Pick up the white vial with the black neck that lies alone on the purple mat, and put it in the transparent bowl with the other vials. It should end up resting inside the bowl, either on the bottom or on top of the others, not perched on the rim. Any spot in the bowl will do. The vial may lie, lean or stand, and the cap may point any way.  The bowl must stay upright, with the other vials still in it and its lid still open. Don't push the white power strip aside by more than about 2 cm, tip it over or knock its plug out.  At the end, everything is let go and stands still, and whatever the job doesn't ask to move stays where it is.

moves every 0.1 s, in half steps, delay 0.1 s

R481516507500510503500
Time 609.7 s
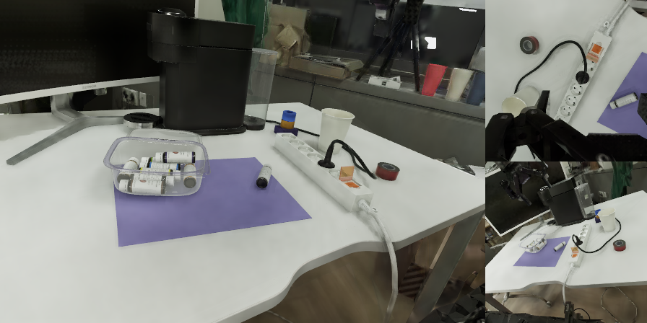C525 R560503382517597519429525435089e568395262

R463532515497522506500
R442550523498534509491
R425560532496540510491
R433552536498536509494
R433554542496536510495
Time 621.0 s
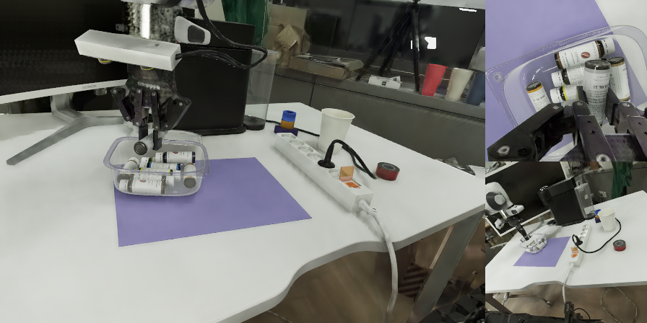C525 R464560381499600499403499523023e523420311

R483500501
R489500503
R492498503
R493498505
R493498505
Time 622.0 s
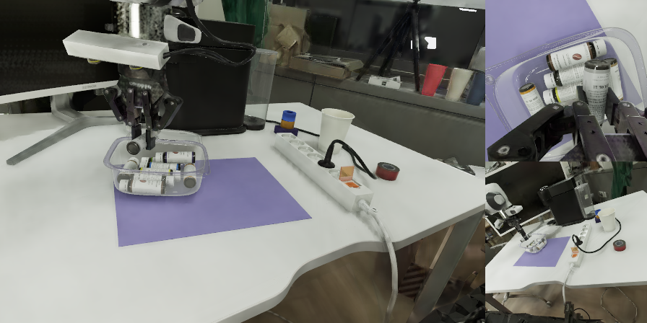C525 R462561381501600499403501524023e521422311

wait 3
R501518501
R501534501
R500546500
R497540503
R495536506
R492530509
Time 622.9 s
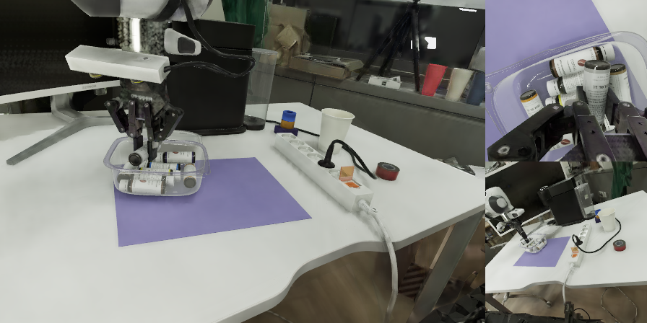C525 R463567380502600498403503524023e520424313

R492526509
R492524509504500504490
R492522506504500504490
R492522506
R493522505
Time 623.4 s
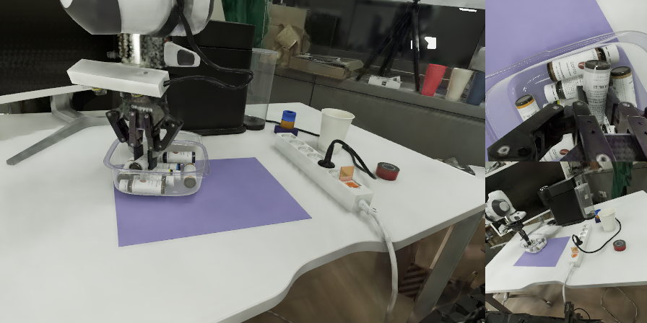C525 R463571380502600498403502524023e518427314

R492518506
R492512506
R492508506
R492504506
R493502505
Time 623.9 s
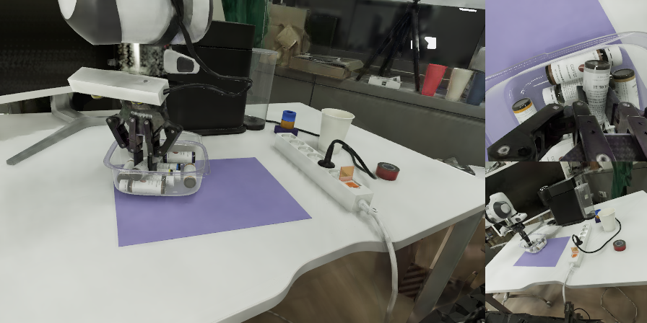C525 R463573381502600499403502524023e518428315

R495502503
hold
hold
hold
hold
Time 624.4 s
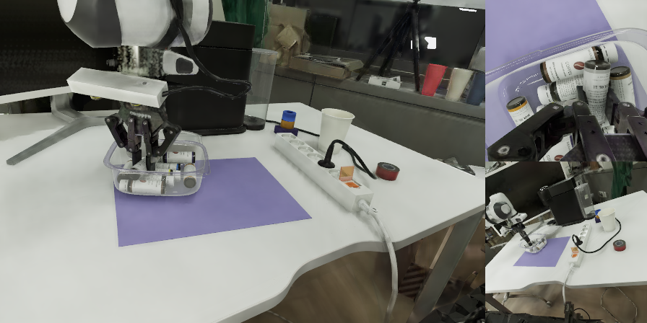C525 R462573381501600500403501524023e517429315

hold
hold
R503500497500500500522
R503500497500500500522
R503500497500500500522
R503500497500500500513
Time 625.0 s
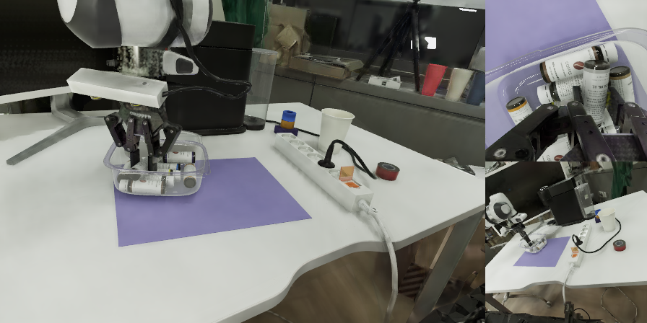C525 R462573381501600500403501524040e517429315

R503500497500500500505
hold
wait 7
R500466500
R500436500
R501398499500500500514
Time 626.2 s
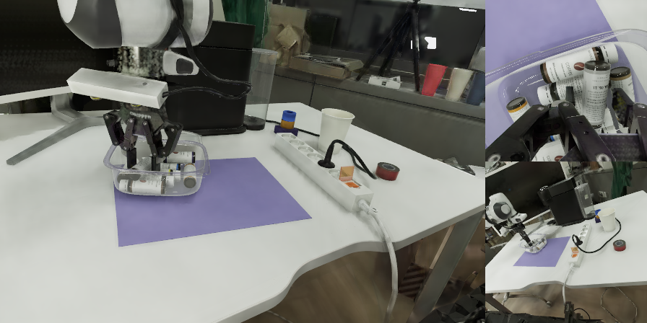C525 R461571382500600501403500524045e519426314

R507368493497500497514
R511352491497500497540
R513346488497500497532
R515390486497500497530
R518438486496500496523
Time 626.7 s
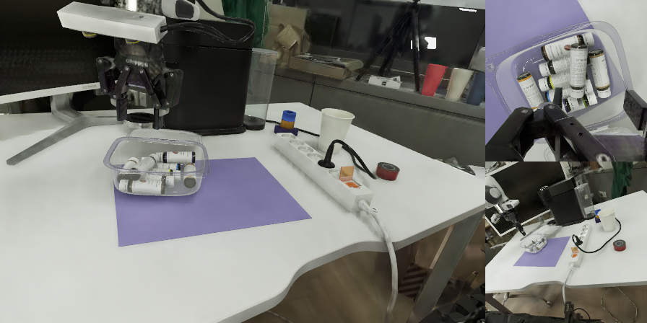C525 R460547383498600502403498524074e524417308

R516480488496500496514
R514504491496500496506
R511508494
R508504497
R506502500
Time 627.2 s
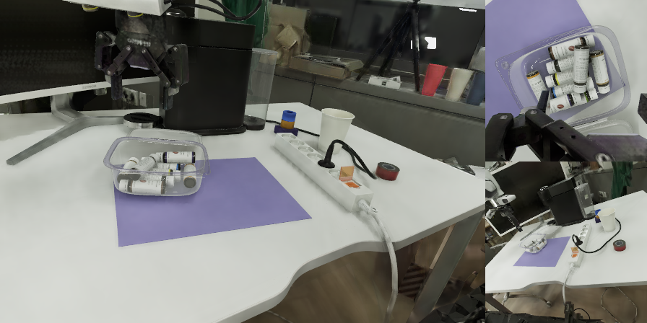C525 R462544381499600500403499524089e527414305

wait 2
R497498503
R496498504
R496498504
R496498504
R497500503
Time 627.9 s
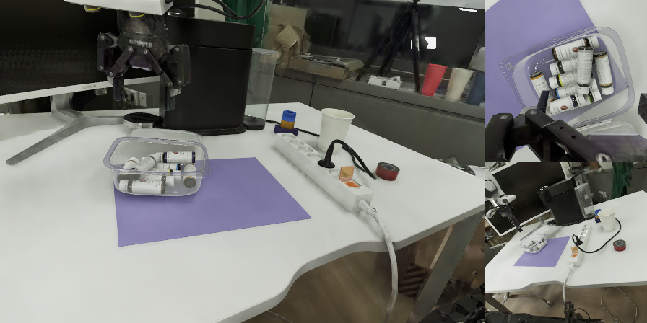C525 R462544381500600500403500524089e527414305

hold
hold
hold
hold
hold
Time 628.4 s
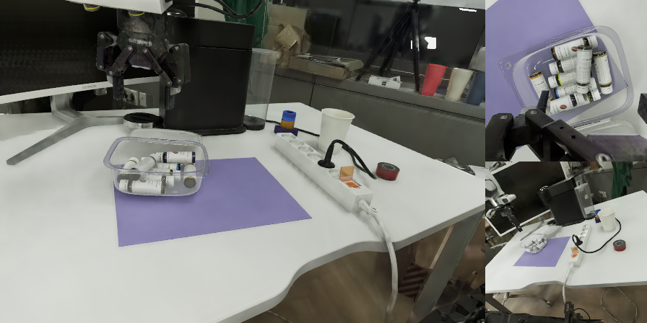C525 R462544381500600500403500524089e527414305

hold
hold
hold
hold
hold
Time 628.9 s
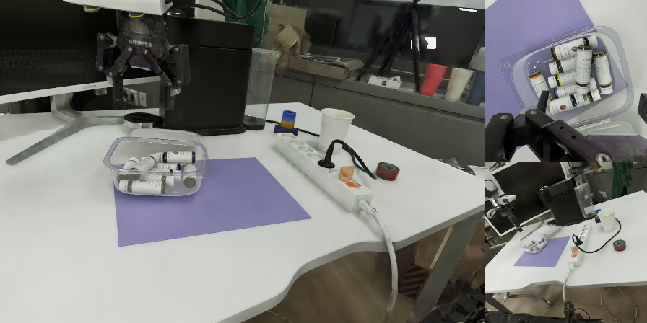C525 R462544381500600499403500524089e527414305

hold
hold
hold
hold
hold
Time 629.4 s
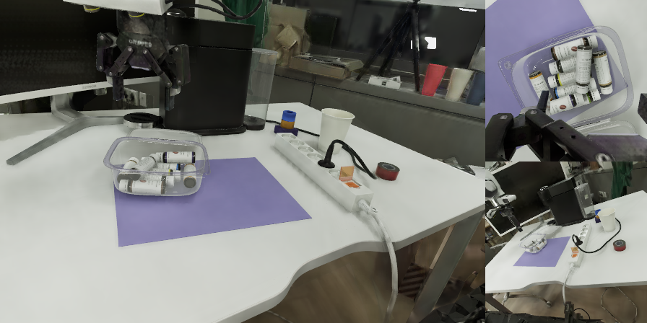C525 R462544381500600499403500524089e527414305

done
